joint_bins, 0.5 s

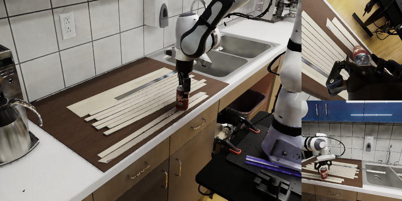R joints 2 2 -2 -148 0 150 -47, 444 3 271, 0 -1 -100, -71 70 -1, 86. Camera -171 959 881, 56 -67 -50, -77 -64 0

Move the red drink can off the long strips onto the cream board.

128 130 128 129 126 129 129 253
